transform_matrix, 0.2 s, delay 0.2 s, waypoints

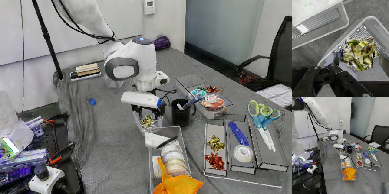R 516 -141 55, 1 0 -100, -67 74 -1, 65. Camera 251 -734 618, 33 75 -57, 90 -44 -7
matrix: -0.742 -0.671 0.011 0.516 -0.671 0.742 0.001 -0.141 -0.009 -0.007 -1.000 0.055; gripper: 0.065

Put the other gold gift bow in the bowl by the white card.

matrix: -0.870 -0.494 -0.003 0.521 -0.494 0.870 0.001 -0.199 0.002 0.002 -1.000 0.125
